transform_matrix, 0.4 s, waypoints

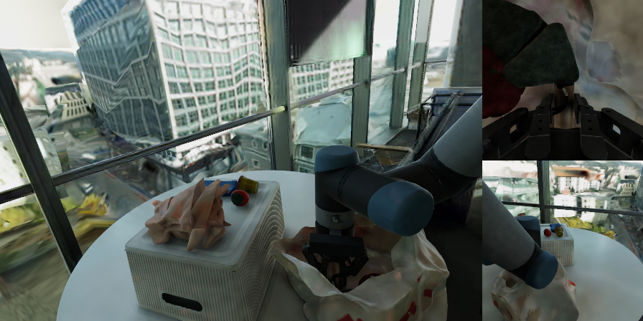R 454 58 27, 0 0 -100, 77 64 0, 24. Camera 169 431 491, 80 -49 -34, -55 -83 -11
matrix: -0.639 0.769 0.001 0.454 0.769 0.639 0.001 0.058 0.000 0.002 -1.000 0.027; gripper: 0.024

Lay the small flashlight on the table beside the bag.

matrix: -0.639 0.770 0.001 0.446 0.770 0.639 0.002 0.066 0.001 0.002 -1.000 0.106; gripper: 0.000
